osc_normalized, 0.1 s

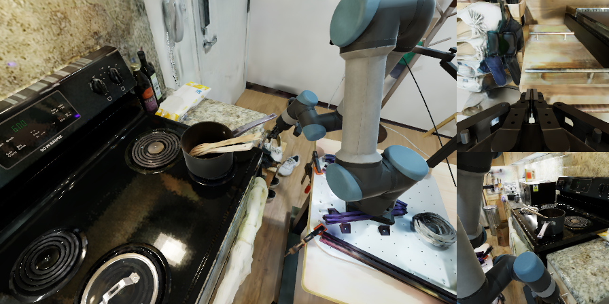R 427 -217 85, 40 0 -92, 0 100 0, 1. Camera 315 551 845, 26 -59 -76, -91 -41 0

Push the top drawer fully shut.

[0.021, 0.000, -0.002, -0.003, -0.018, 0.004, 0.99]
